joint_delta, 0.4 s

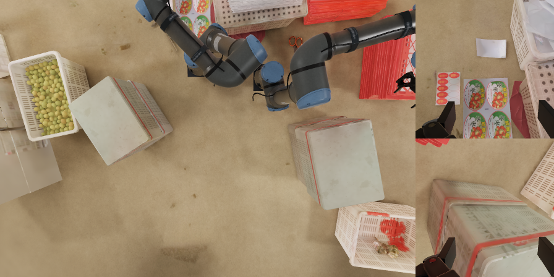R joints -167 -96 -80 -106 57 -11, -37 -776 538, -57 -8 -81, -61 -62 50, 87. L joints -46 -54 -110 -84 70 41, 354 357 581, 48 10 -87, 21 -98 0, 88. Camera -242 -56 1617, -15 8 -99, 21 -97 -11

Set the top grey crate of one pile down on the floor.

R337284657550364523500
